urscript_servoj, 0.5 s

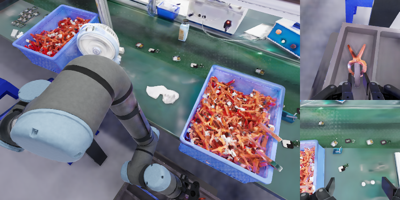R joints -72 -54 -112 -78 82 15, 373 -535 409, 46 0 -89, 2 -100 1, 88. L joints -165 -141 -113 13 92 4, 52 -189 -129, 17 -46 -87, -97 -22 -7, 25. Camera -88 -82 698, 48 30 -82, 54 -84 0
servoj([-1.2548, -0.9347, -1.9603, -1.3604, 1.4267, 0.2597]) # right
rq_move(0) # right
servoj([-2.8797, -2.4562, -1.9746, 0.2236, 1.6122, 0.0639]) # left
rq_move(181) # left

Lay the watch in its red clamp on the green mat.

servoj([-2.8809, -2.4628, -1.9708, 0.2283, 1.6141, 0.0609]) # left
rq_move(188) # left
